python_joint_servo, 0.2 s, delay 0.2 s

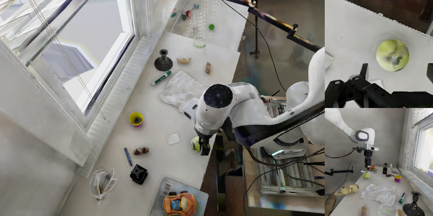R joints 14 -21 1 -142 0 120 11, 405 109 90, -2 0 -100, -8 100 0, 87. Camera 533 399 915, 3 -45 -89, -100 -7 0
arm.servo_j([0.245, -0.373, 0.019, -2.471, -0.007, 2.086, 0.198])
arm.gripper.move(0.087)

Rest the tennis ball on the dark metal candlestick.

arm.servo_j([0.235, -0.384, 0.024, -2.489, -0.007, 2.112, 0.175])
arm.gripper.move(0.088)
